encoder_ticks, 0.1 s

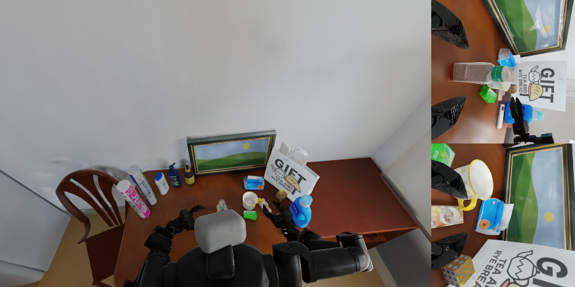R joints -40 -84 104 -109 -60 -42 -26, 411 -344 108, 91 21 -35, 23 -97 0, 64. L joints 16 33 -9 -127 13 24 -41, 365 45 143, 40 -85 -35, -90 -43 -1, 84. Camera -98 2 1296, 67 -3 -74, -7 -100 -3
1592,1092,3234,804,1367,1568,1754,64,2232,2426,1942,602,2199,2316,1578,84

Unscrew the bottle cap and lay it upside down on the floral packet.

done
